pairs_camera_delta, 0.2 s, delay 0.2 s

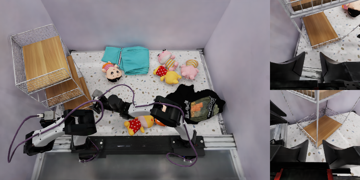R -257 80 911, -95 -20 26, 30 -84 45, 50. L -434 176 861, -13 -61 78, 99 -9 10, 51. Camera 980, -1 -47 -88

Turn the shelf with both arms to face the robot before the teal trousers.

R: position x=+0 y=+0 z=+1 rotation rx=-0.1 ry=+0.2 rz=-0.1 grip=+1 | L: position x=-13 y=-13 z=+0 rotation rx=+15.2 ry=-3.1 rz=-7.0 grip=-1
